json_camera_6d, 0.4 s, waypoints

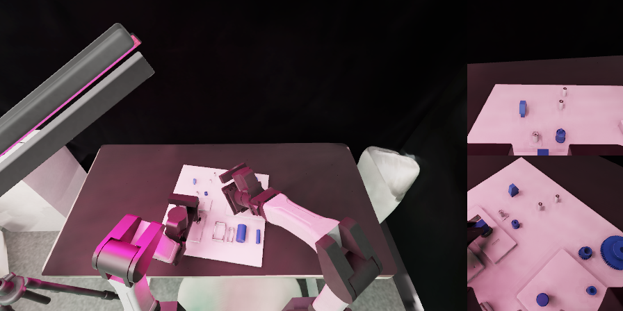R 12 174 888, -39 4 92, 82 -44 36, 38. L -147 180 950, 15 -60 79, 99 11 -11, 9. Camera 882, -1 -65 -76
{"right": {"position": [0.012, 0.174, 0.888], "rotation": [-0.422, -0.896, -0.139, 0.820, -0.443, 0.362], "gripper": 0.038}, "left": {"position": [-0.147, 0.180, 0.950], "rotation": [0.020, -0.796, -0.605, 0.988, 0.108, -0.110], "gripper": 0.009}}

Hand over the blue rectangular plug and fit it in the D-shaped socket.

{"right": {"position": [0.012, 0.174, 0.888], "rotation": [-0.422, -0.896, -0.140, 0.820, -0.443, 0.362], "gripper": 0.039}, "left": {"position": [-0.147, 0.185, 0.953], "rotation": [0.009, -0.802, -0.597, 0.989, 0.096, -0.113], "gripper": 0.000}}
